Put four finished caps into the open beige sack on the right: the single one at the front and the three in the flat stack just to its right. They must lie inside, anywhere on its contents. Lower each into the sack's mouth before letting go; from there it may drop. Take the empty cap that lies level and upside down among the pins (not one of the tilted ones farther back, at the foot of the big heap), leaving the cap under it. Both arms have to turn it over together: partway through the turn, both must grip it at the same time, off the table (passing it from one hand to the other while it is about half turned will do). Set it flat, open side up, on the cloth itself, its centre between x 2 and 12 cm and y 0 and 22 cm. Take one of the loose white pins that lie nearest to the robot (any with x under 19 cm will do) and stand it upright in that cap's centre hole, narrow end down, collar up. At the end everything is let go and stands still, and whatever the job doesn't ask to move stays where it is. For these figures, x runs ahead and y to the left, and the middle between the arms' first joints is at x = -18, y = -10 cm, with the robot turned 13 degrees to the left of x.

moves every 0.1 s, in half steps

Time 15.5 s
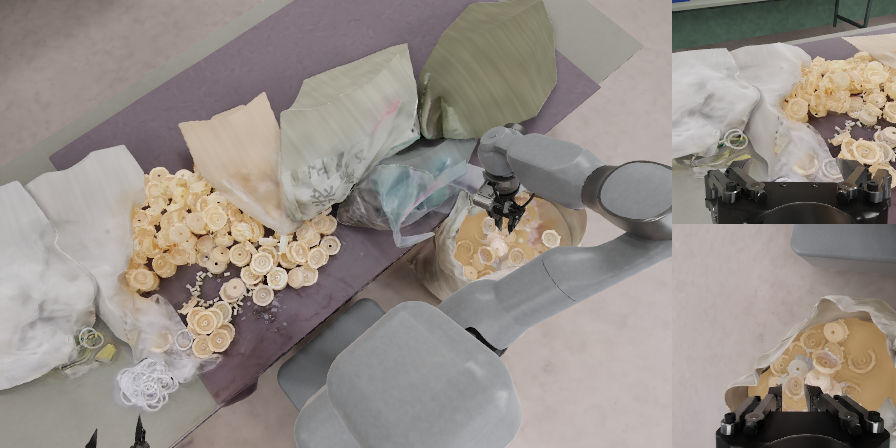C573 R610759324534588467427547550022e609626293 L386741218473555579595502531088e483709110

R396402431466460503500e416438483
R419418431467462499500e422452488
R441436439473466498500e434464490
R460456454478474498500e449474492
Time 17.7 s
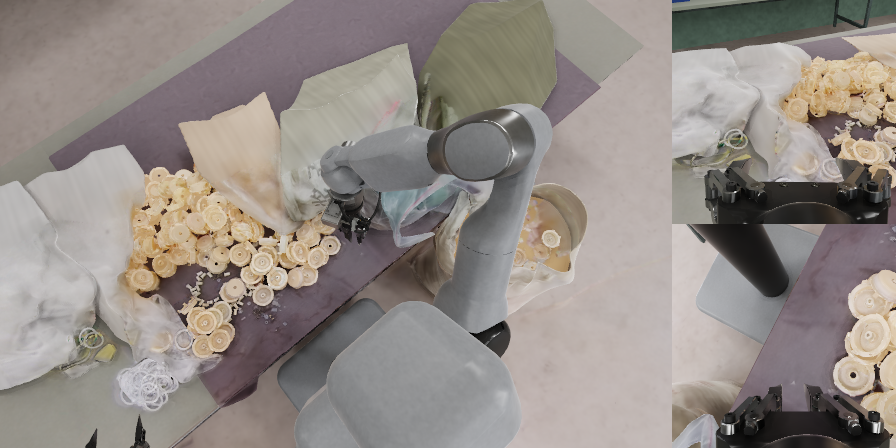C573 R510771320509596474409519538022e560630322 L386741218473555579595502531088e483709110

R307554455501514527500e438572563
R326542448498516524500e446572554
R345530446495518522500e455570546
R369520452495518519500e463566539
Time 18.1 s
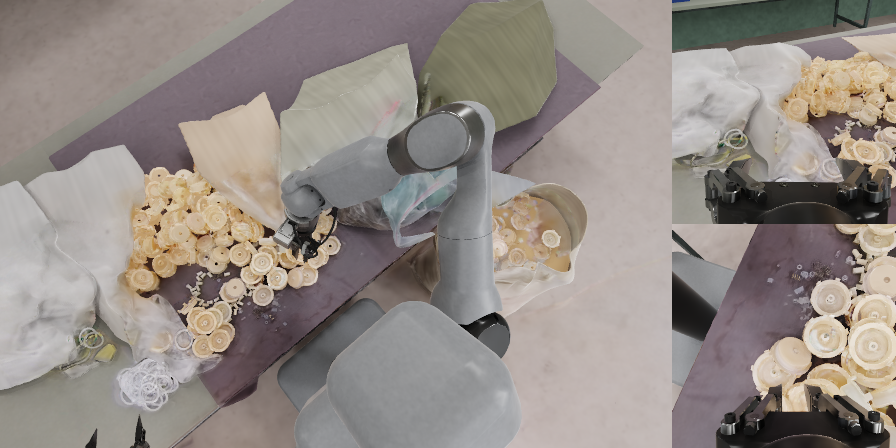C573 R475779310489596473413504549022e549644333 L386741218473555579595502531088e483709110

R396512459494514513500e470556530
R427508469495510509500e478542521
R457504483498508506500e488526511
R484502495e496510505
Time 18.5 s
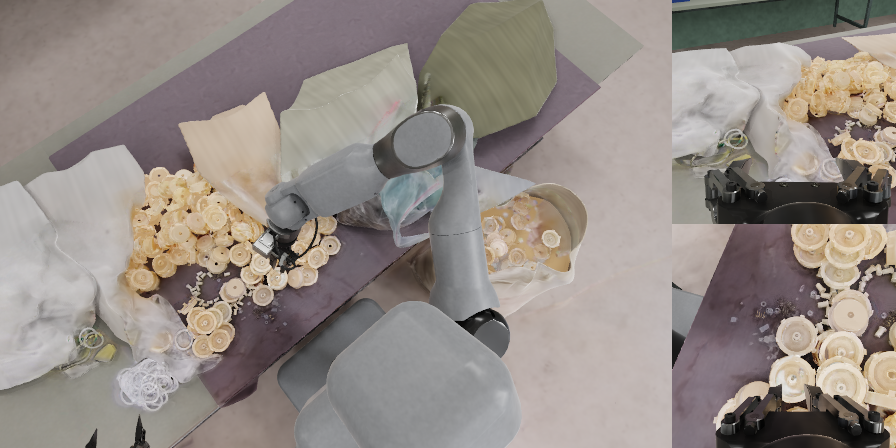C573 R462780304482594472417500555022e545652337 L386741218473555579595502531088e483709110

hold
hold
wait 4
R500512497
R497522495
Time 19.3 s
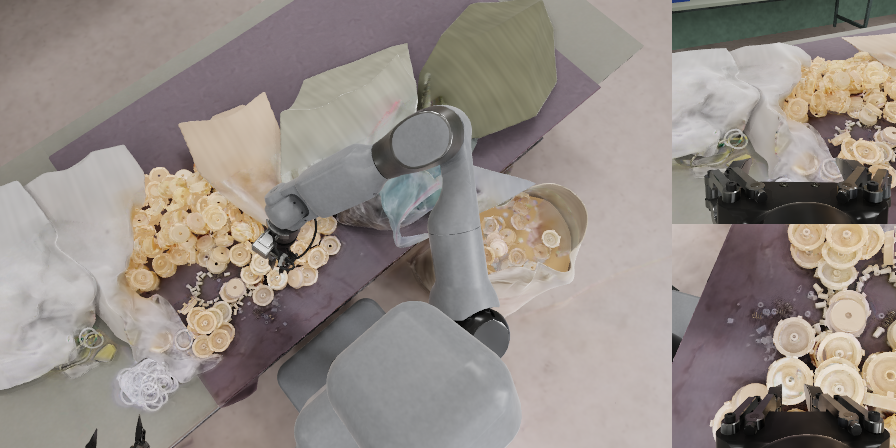C573 R461782304481594472417500556022e544653337 L386741218473555579595502531088e483709110

R498528490
R498528493
R498528493
R497528495
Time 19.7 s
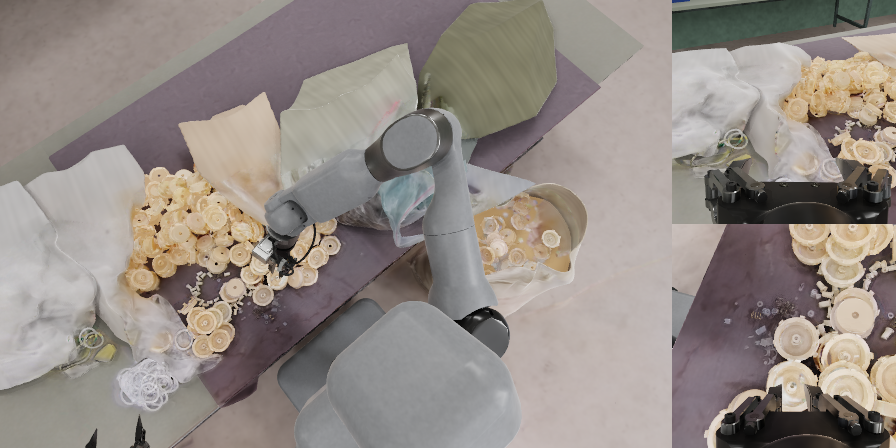C573 R460787302481594471417500556022e541656338 L386741218473555579595502531088e483709110

R500526497
R500526500
R500524500
R502524501
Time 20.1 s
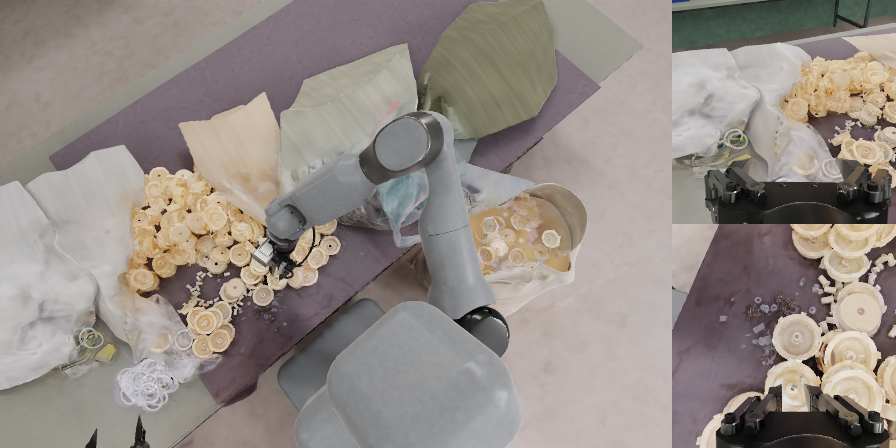C573 R460792302481594472417500556022e539659338 L386741218473555579595502531088e483709110

R502522501
R502522501
R503514500
R502506501
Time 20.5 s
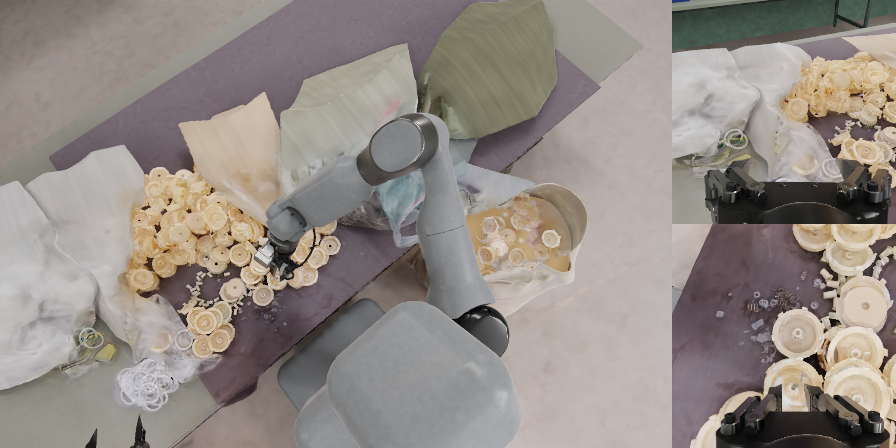C573 R460795302481594472417500556022e537661339 L386741218473555579595502531088e483709110

R502502501500498500484
R502502501500498500484
R503502500500500500490
R503500500500500500495
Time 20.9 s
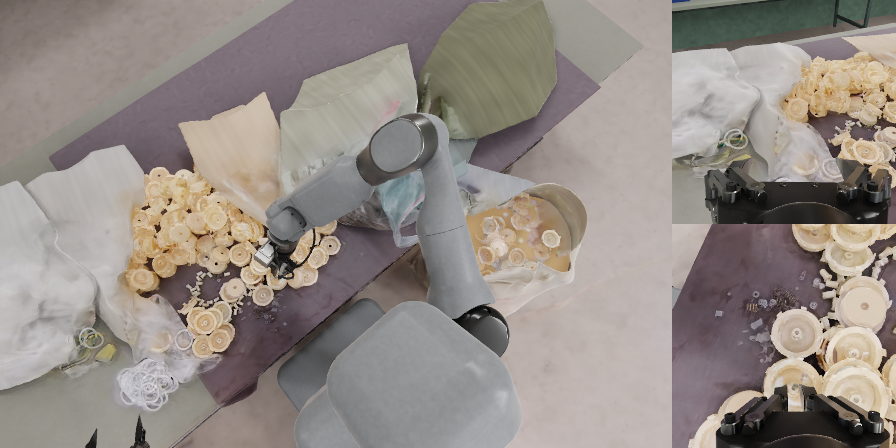C573 R460795302481594472417500555012e538661339 L386741218473555579595502531088e483709110

R503500500500500500495
R503500500500500500495
R502488501
R502476501
R499468502
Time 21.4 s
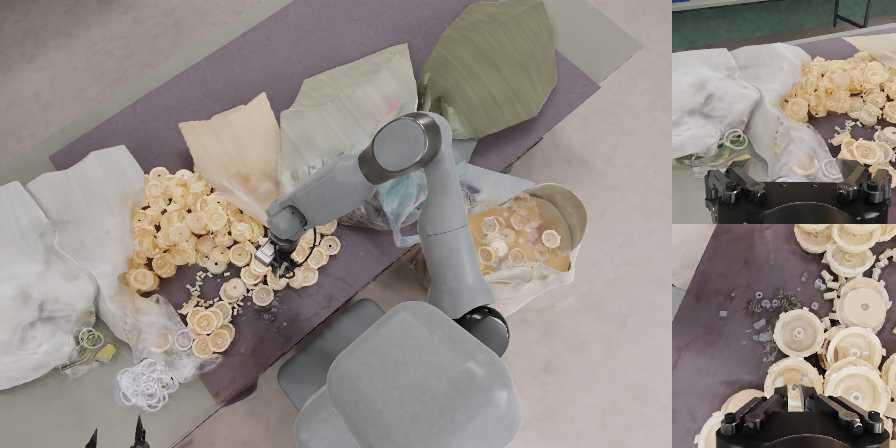C573 R461793302481594472417500555012e539659339 L386741218473555579595502531088e483709110

R496468499
R497468497
R498468496
R501468493
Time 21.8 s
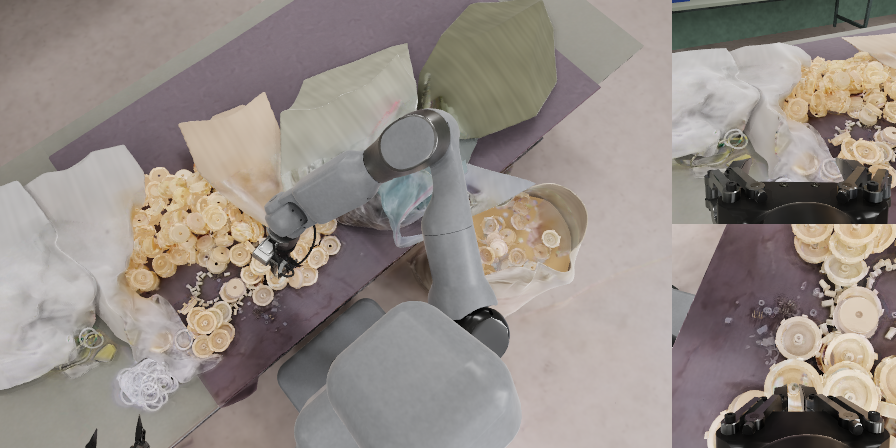C573 R461787302481594472417500555012e541656338 L386741218473555579595502531088e483709110

R502470488
R504472485
R505474481
R506474479
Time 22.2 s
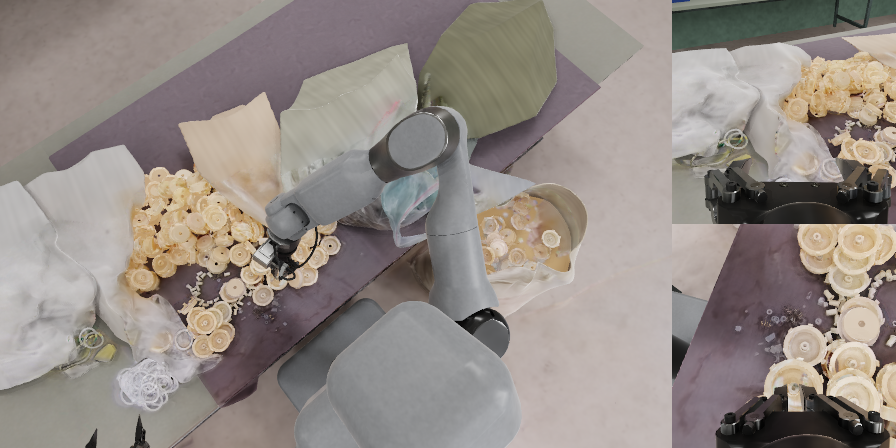C573 R462782299482594472417500555012e543653337 L386741218473555579595502531088e483709110

R506476479
R505476481
R505476481
R505474481
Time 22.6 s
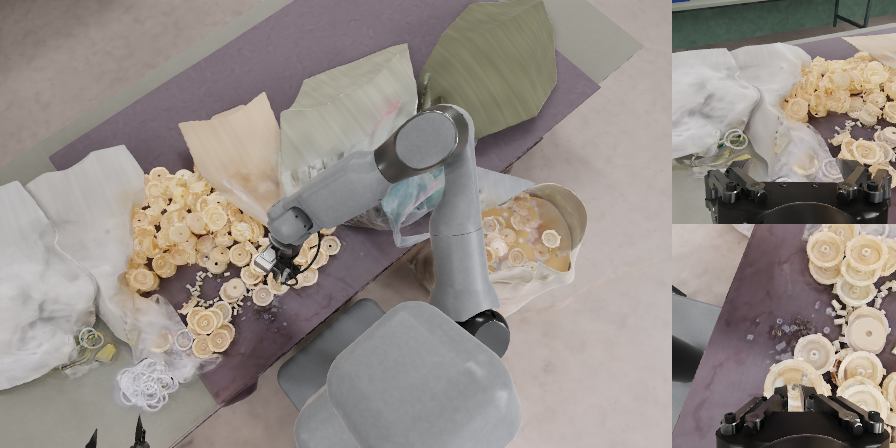C573 R464778295482594472417501555012e546650336 L386741218473555579595502531088e483709110

R505476481
R502484488
R501492496
R498496499
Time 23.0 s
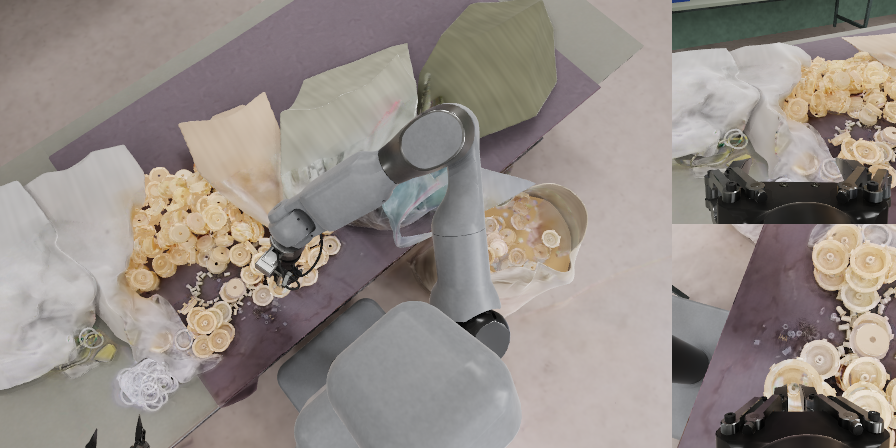C573 R465776293481594471417500555012e547648335 L386741218473555579595502531088e483709110

R497498500
R497498500
R497498500
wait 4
R505498504500498500490e501496498
R524500515501496496490e508484494
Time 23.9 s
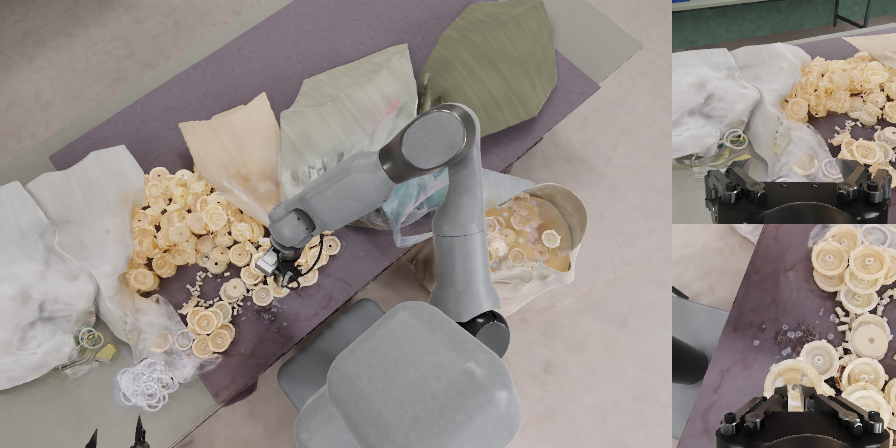C573 R466775293482594471416500555012e548647334 L386741218473555579595502531088e483709110

R553502530504492493490e515470484
R579500542503486490490e525456476
R607494552504484485490e534446468
R631488564505484481490e541440459
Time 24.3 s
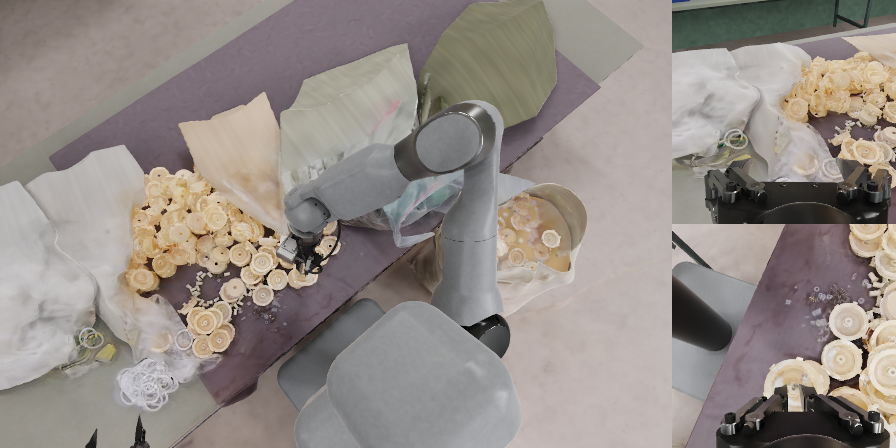C573 R484774303493596472411507546012e553638329 L386741218473555579595502531088e483709110

R656476566502484478490e549436450
R677466562500484474490e557436443
R695454556497484472490e562438437
R703444542494486472490e566444432
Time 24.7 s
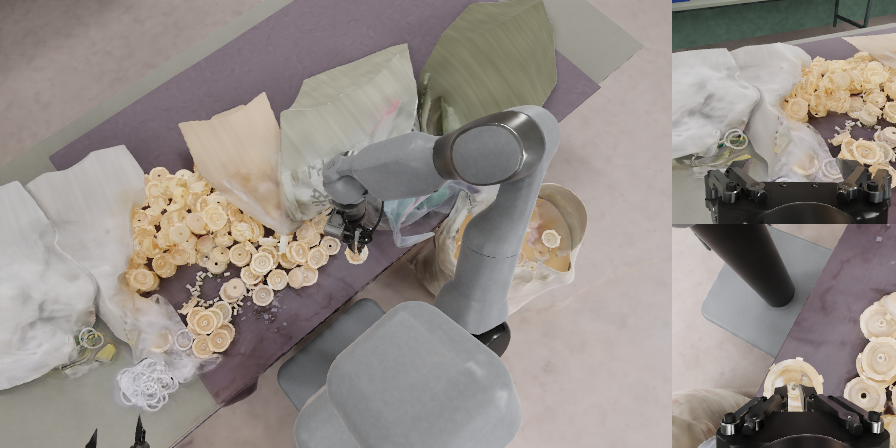C573 R522766314515595471409524533012e565625317 L386741218473555579595502531088e483709110

R706434529492490472490e570450428
R704430510489490473490e571458426
R694430496487492474490e570466428
R677434480484494479490e566476432
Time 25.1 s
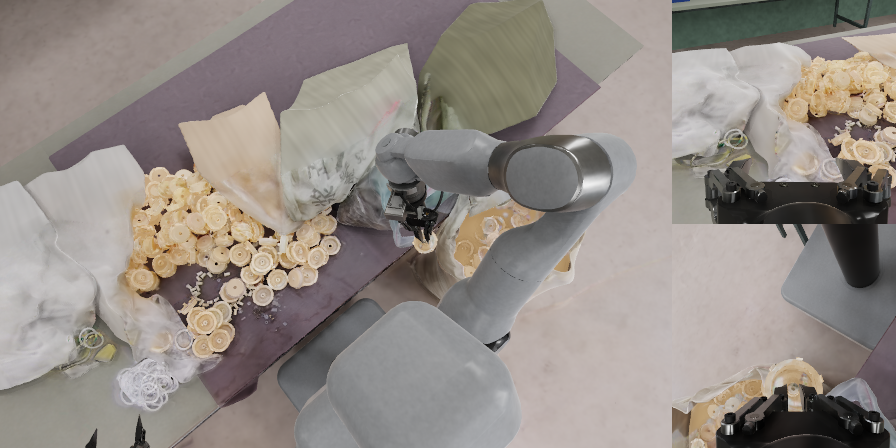C573 R563751316535587465413544523012e579617302 L386741218473555579595502531088e483709110

R656442470483494483490e560482436
R633450467486494486490e554488443
R605460467488494490490e545494451
R575472471489496494490e532496464
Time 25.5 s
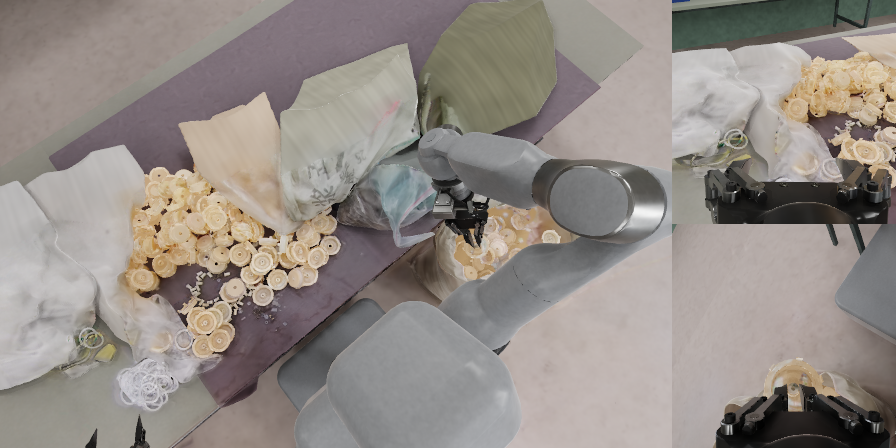C573 R588742310544580459417554514012e589615292 L386741218473555579595502531088e483709110

R544486481493498496490e518500481
R519496492e507500495
R507500498
R504498498
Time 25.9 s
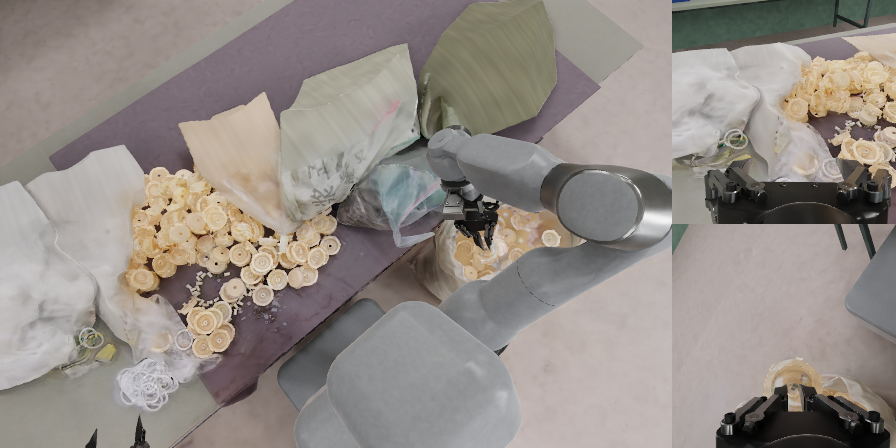C573 R592741308545578457417555513012e591615290 L386741218473555579595502531088e483709110

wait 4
R505504504503502500490e504502501
R516520515508512499490e520510504
R531542528517522501490e544522510
R550562541524530499490e561534511
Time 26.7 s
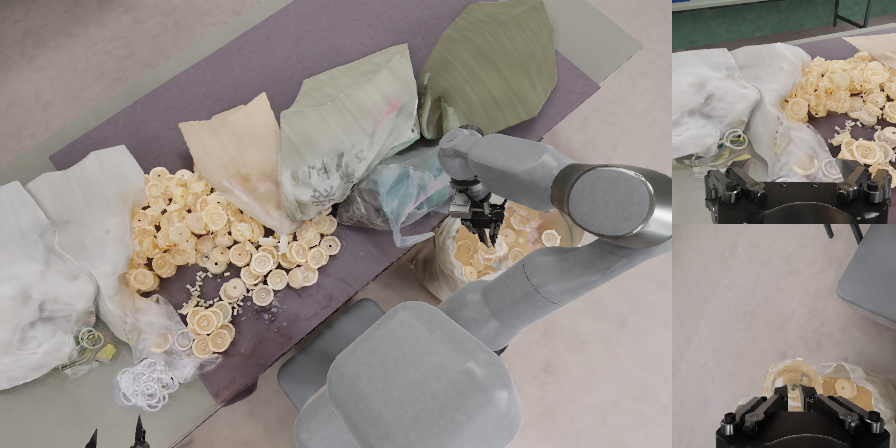C573 R598747313542582460420554526012e597618291 L386741218473555579595502531088e483709110

R567580547528536497490e573546516
R586600550532538495490e581558517
R601614547535538492490e584568520
R612626540532532490490e582580523
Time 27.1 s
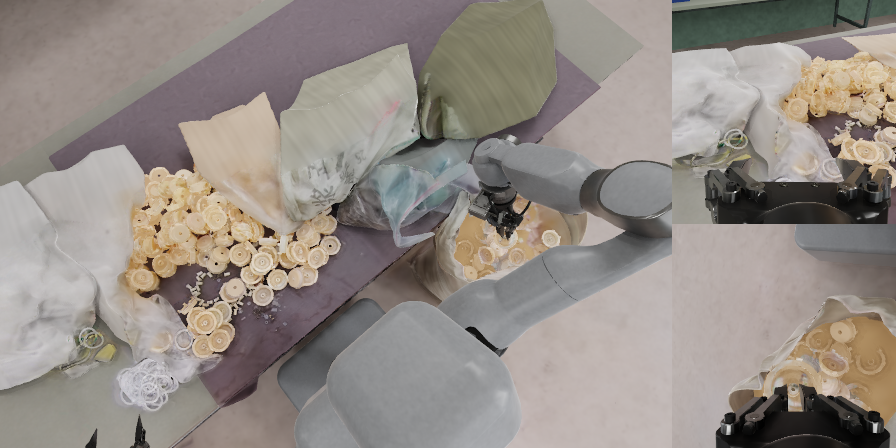C573 R617768323537588471433547558012e613631295 L386741218473555579595502531088e483709110

R617634534531526487490e577588526
R613634526531518484490e565592528
R604626518527508483490e554592529
R588616515523500485490e544588528
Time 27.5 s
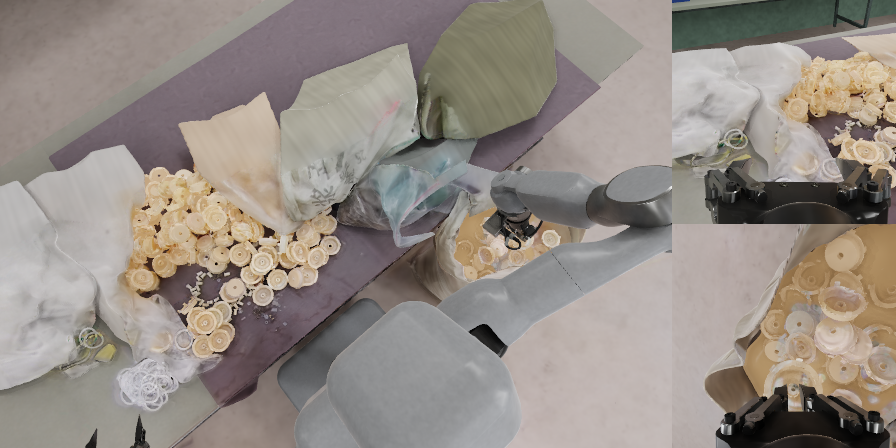C573 R640796329546588487444540573012e626649301 L386741218473555579595502531088e483709110

R571600514521494487490e531580525
R551580513517492488490e521566522
R532556508512492492490e514550517
R518532510508494496490e508528509
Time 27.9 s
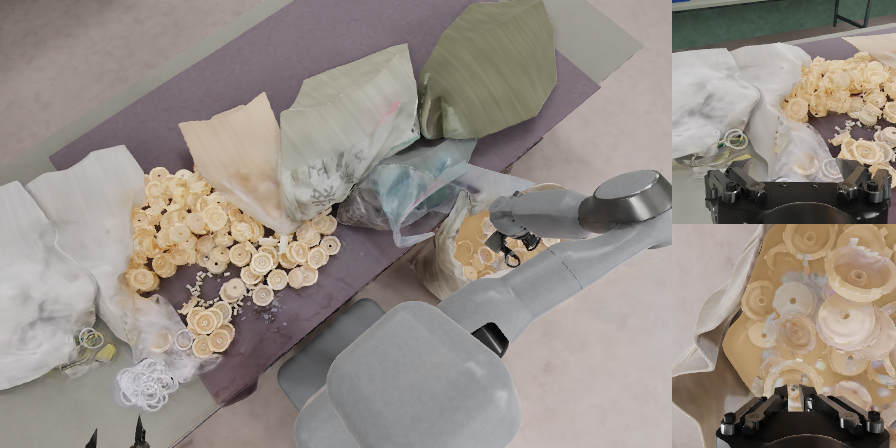C573 R650810332553585500442535574012e631661305 L386741218473555579595502531088e483709110

R507512504e502510504
R503504503
R500502503
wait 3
R502492501500500500514
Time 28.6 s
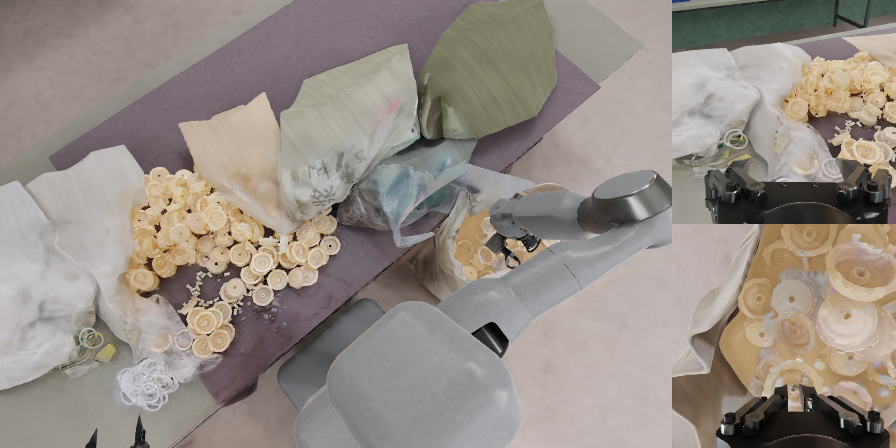C573 R650811332553585501442535574012e631662305 L386741218473555579595502531088e483709110

R502484501500500500512
R500488500500500500509
R497496497
hold
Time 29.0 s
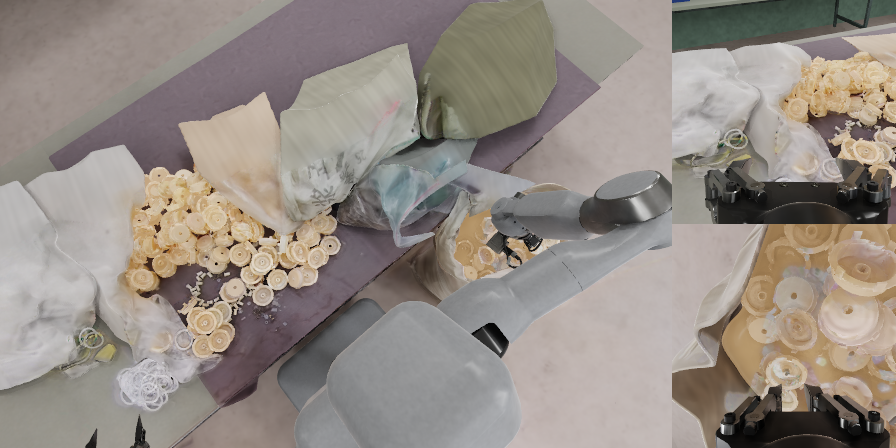C573 R651809332553585501442535574022e631661305 L386741218473555579595502531088e483709110

hold
hold
hold
R496494499499502502500e498496499
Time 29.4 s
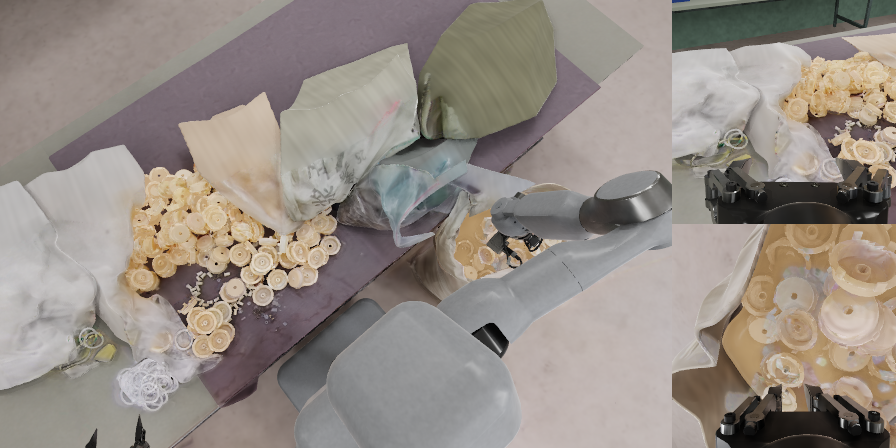C573 R650809332553585501442535574022e631660304 L386741218473555579595502531088e483709110

R487478494495506503500e495482493
R475454490488508505500e489462488
R456432487484508510500e481444482
R435412488481508513500e472430477
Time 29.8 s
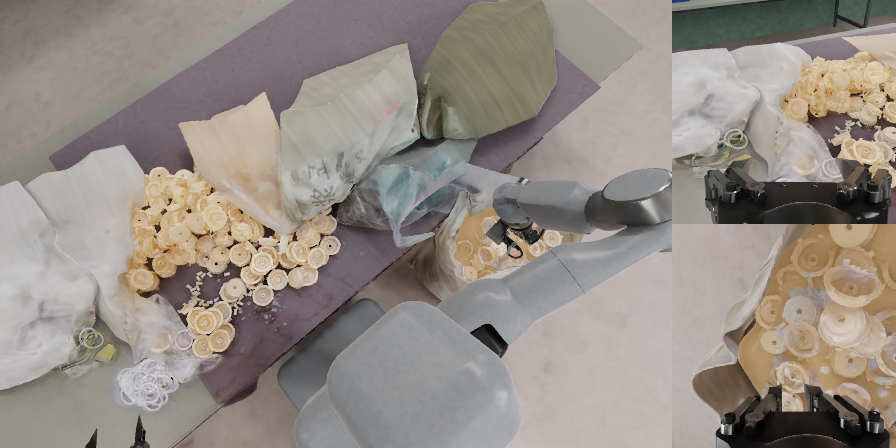C573 R643798329547588489445539574022e627651301 L386741218473555579595502531088e483709110

R416394486477502515500e461420475
R399382484475494515500e449414474
R388372478472486516500e439412473
R382372471469478516500e429414476
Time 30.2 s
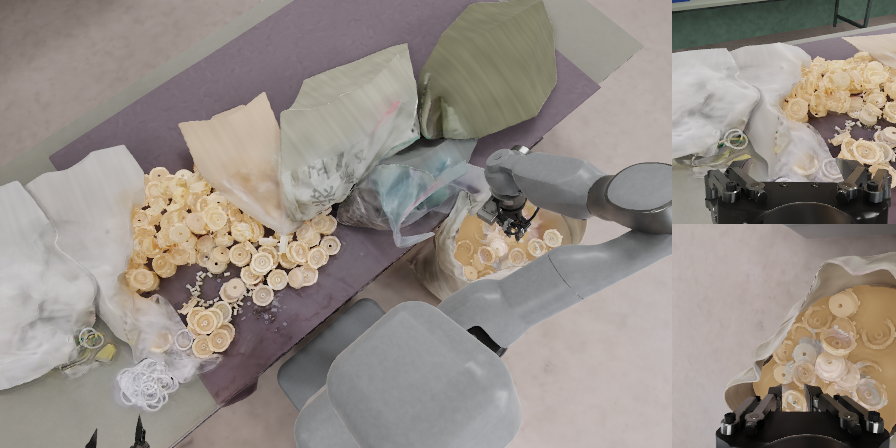C573 R621773324537589472436546562022e616634296 L386741218473555579595502531088e483709110

R385374463469470513500e421420477
R393384457468464510500e418430480
R407398452468462507500e419440483
R426416452469464503500e425452488
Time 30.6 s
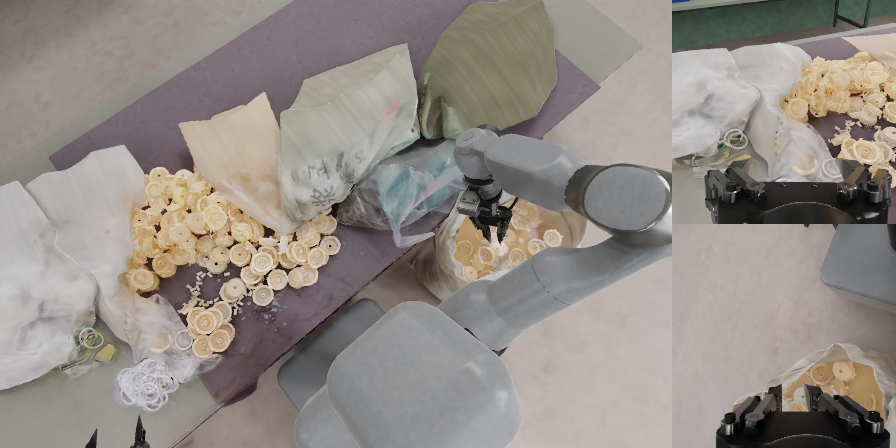C573 R600749314539583460421552532022e601620291 L386741218473555579595502531088e483709110

R443434459474468500500e435464491
R461454468482474500500e449476492
R480476481490484500500e470486496
R494492492496494499500e489496501
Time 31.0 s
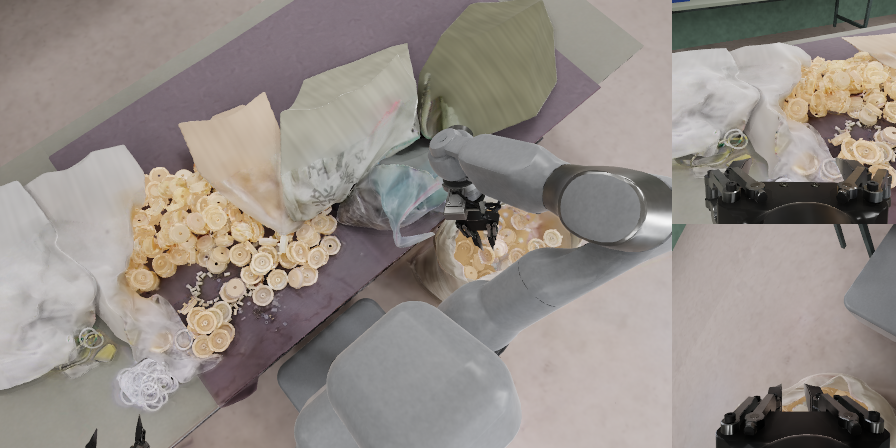C573 R593741309545579458417555513022e591615289 L386741218473555579595502531088e483709110

R498498496
hold
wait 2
R493502505e495500506
R473510514504502501500e485500516
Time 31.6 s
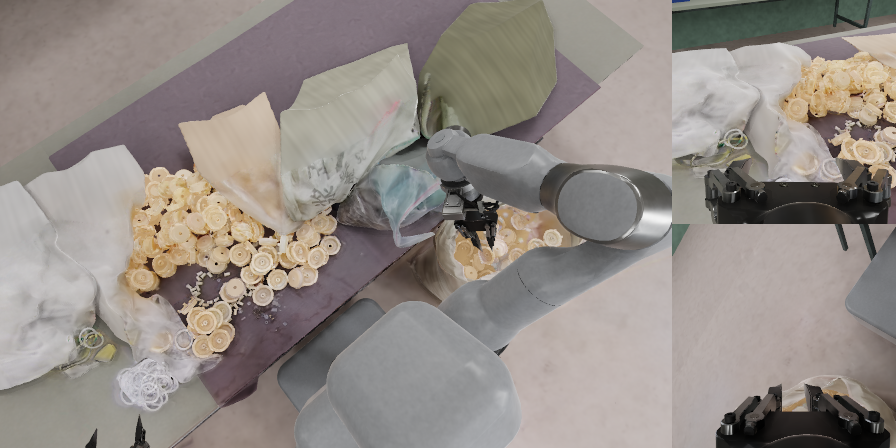C573 R591741309545578457417555513022e590615291 L386741218473555579595502531088e483709110

R445520530510504503500e473502527
R416532540513504506500e461504541
R388544548515504510500e450510552
R363554548517506514500e441514560
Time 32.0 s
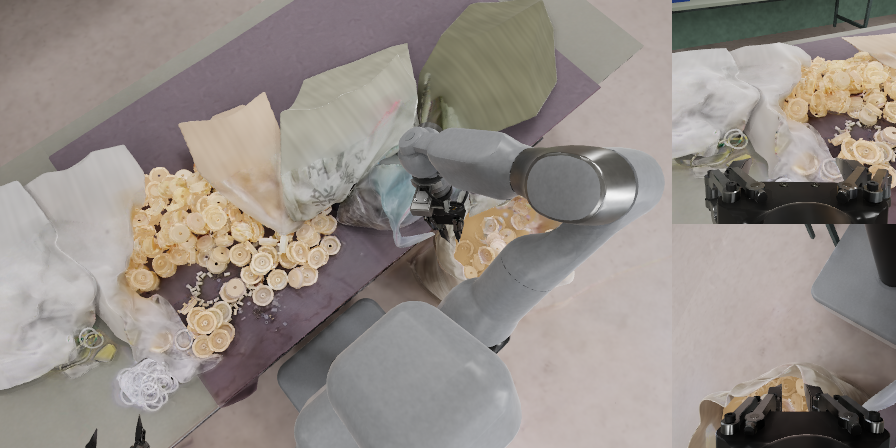C573 R571749317538585464415548522022e581617300 L386741218473555579595502531088e483709110

R340564544519506518500e434522568
R320570534516506521500e430532572
R304574518513508526500e427542577
R294576502511510527500e427552577
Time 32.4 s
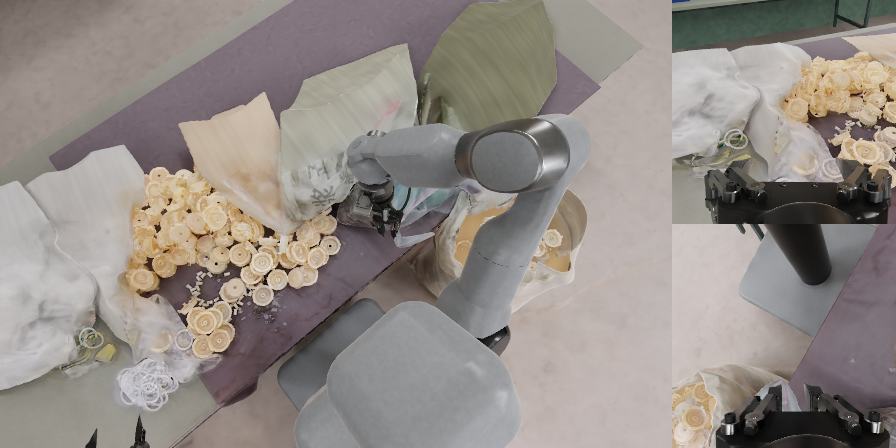C573 R532764322521594472410529532022e567624315 L386741218473555579595502531088e483709110

R292572485507512526500e428562575
R295564466503514528500e432568571
R305552457500516528500e439570561
R324540449497516526500e447572552
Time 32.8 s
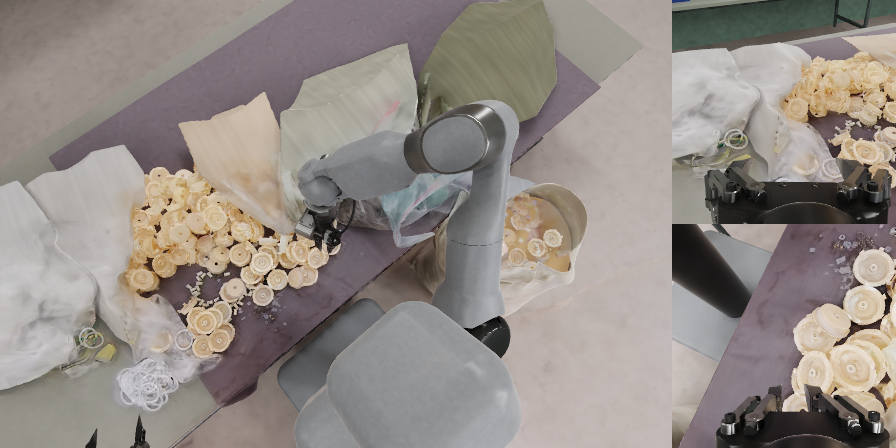C573 R490776315498596473410510543022e554637328 L386741218473555579595502531088e483709110

R346530451497518523500e455570546
R372520454496518517500e464564538
R398512460494516513500e470556530
R425508472495512509500e478542521
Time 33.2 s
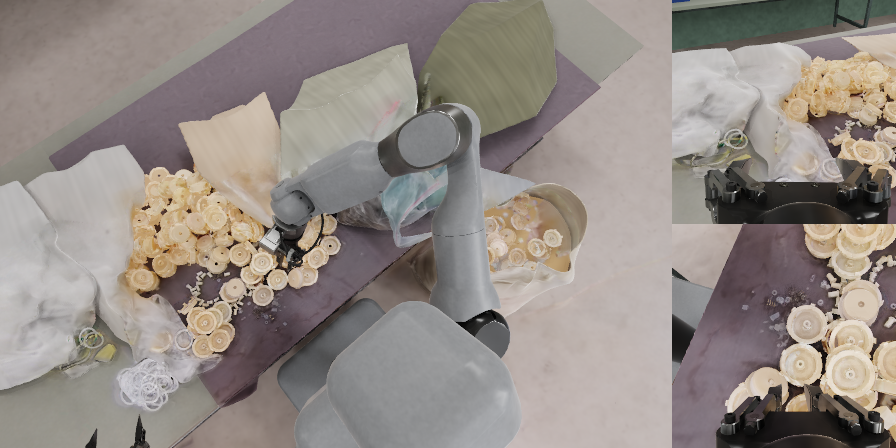C573 R465780306484594471416502554022e547649335 L386741218473555579595502531088e483709110

R457504486498506506500e488526511
R483502496e496510505
R497500503
R499500504
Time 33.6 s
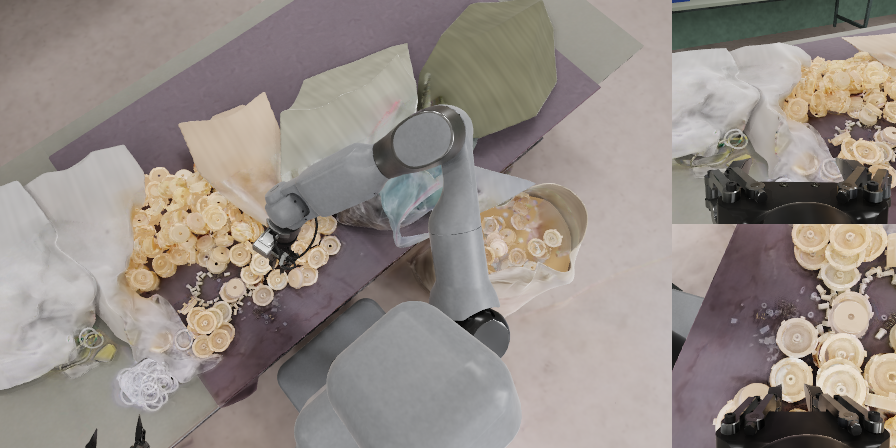C573 R462780304481594471416500555022e545652337 L386741218473555579595502531088e483709110

R499500504
R499500504
R499500504
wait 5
R498512499
R497524495
R498530490
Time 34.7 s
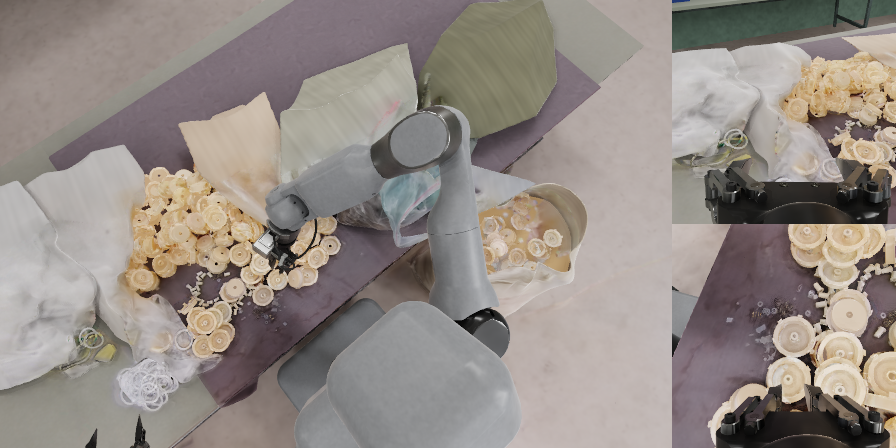C573 R461783304481594471417500555022e544654337 L386741218473555579595502531088e483709110

R498528490
R498528490
R498530490
R499530492
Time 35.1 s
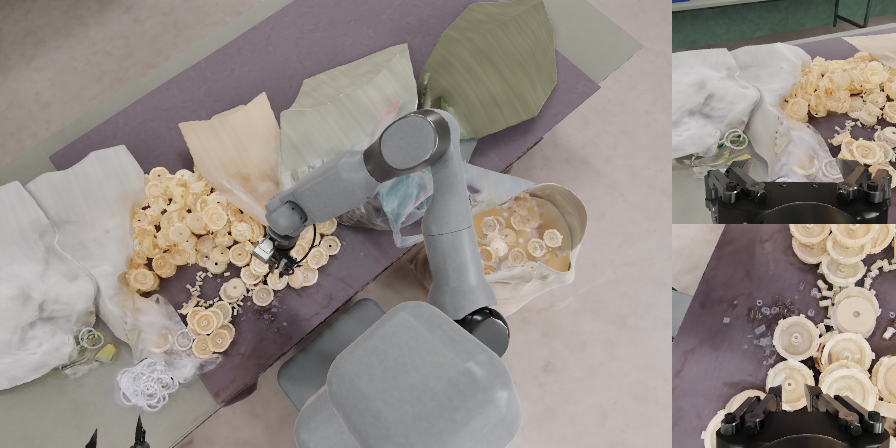C573 R460789302481594471417500555022e541657338 L386741218473555579595502531088e483709110

R498528493
R498528493
R499526494
R501524496
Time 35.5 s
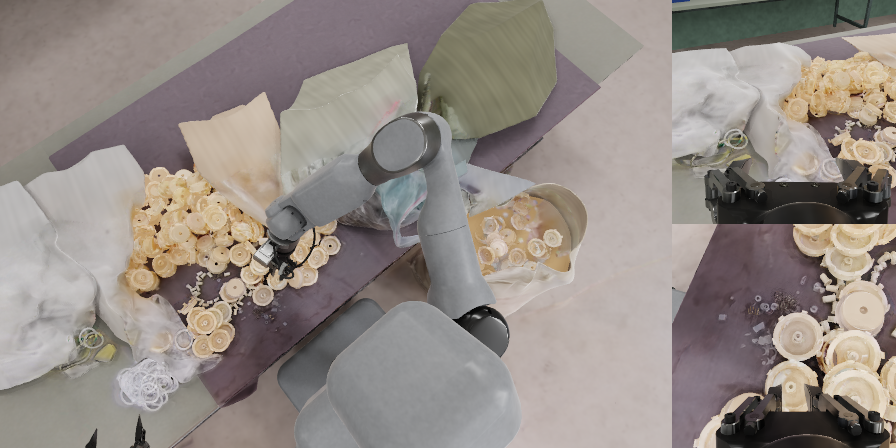C573 R460794301481594471417500556022e538660339 L386741218473555579595502531088e483709110

R500522497
R500524497
R501524498
R501514498
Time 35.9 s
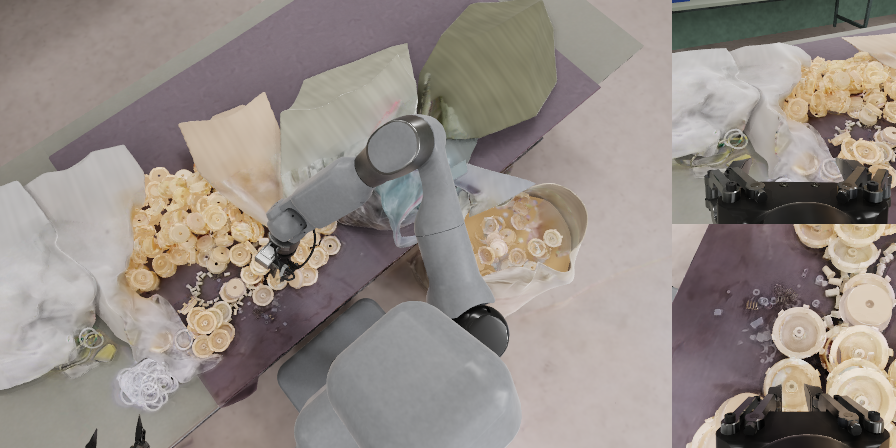C573 R460798301481594471417500556022e536663339 L386741218473555579595502531088e483709110

R500504497
R500500497500500500484
R500500497500500500484
R500500497500498500490
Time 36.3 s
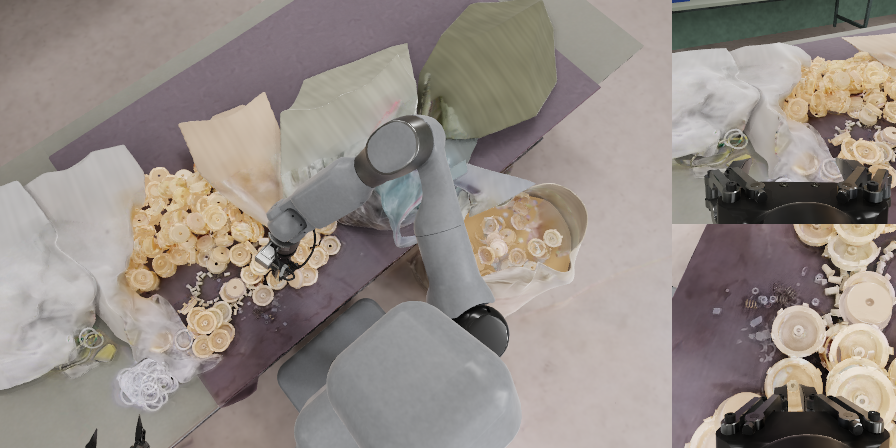C573 R460798302481594471417500556012e536663339 L386741218473555579595502531088e483709110

R500500497500498500495
R500500497500500500495
R500500497500500500495
R500488497
R500476500
R499470502
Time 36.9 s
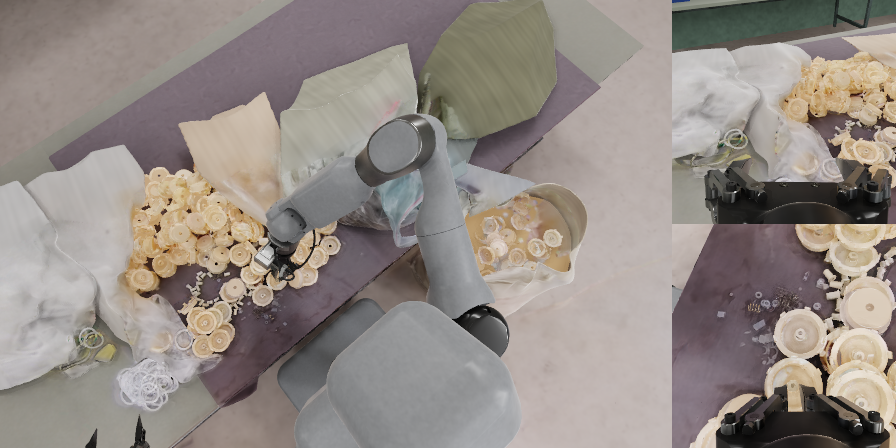C573 R460796301481594471417500555012e537661339 L386741218473555579595502531088e483709110

R499470502
R498470499
R498470499
R503470497
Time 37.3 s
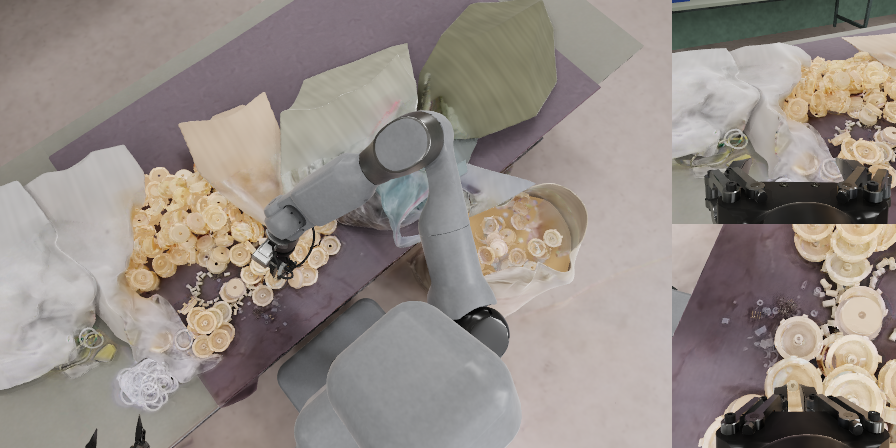C573 R460790301481594471417500555012e539658338 L386741218473555579595502531088e483709110

R505472494
R505472491
R506474487
R506474487
